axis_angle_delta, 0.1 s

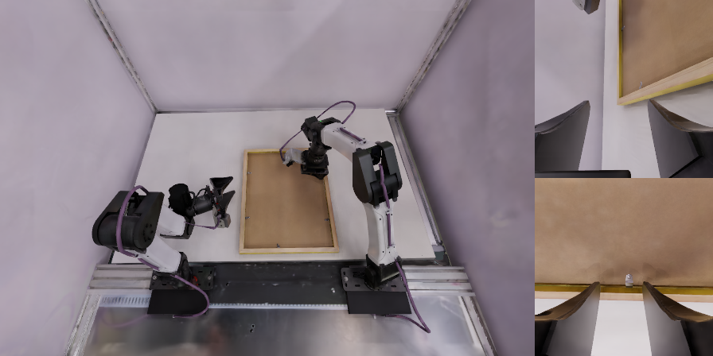R 393 -168 34, -3 8 -100, 100 3 -3, 44. L 294 162 94, 45 -88 -15, -36 -2 -93, 61. Camera -120 10 856, 51 3 -86, 1 -100 -3

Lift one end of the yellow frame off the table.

right position: -4.4 2.6 5.7; rotation: 0.99 -0.17 0.00 8.0
left position: 0.0 0.0 0.0; gripper: 6.2
